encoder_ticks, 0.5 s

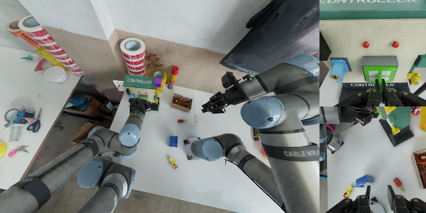R joints -87 -49 -121 -101 123 -48, 203 -281 327, -3 55 -84, 76 -53 -37, 33. L joints -117 -80 -153 12 100 -10, 343 35 176, 75 -18 -64, -23 -97 1, 7. Camera 69 6 762, 37 -13 -92, -15 -99 7
1053,1495,668,904,3451,1500,33,714,1143,310,2181,3191,1937,7

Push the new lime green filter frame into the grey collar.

1053,1495,668,904,3451,1500,33,718,1131,318,2185,3188,1939,0
